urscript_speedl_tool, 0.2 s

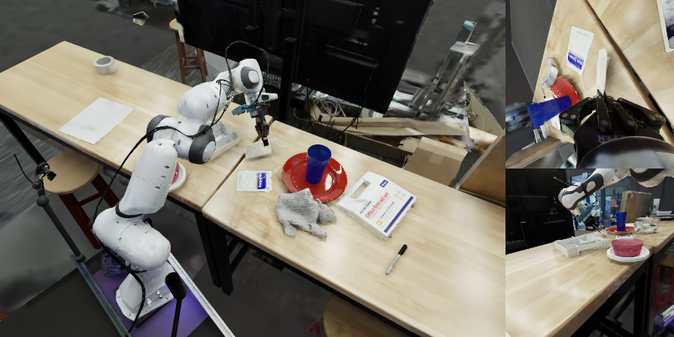R 55 910 912, 22 74 -64, -27 67 69, 5. Camera 959, 0 76 65, 100 0 0

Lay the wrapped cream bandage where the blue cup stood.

speedl(in_tool([0.000, 0.000, 0.000, 0.00, 0.00, 0.00]), a=5)
rq_move(254)
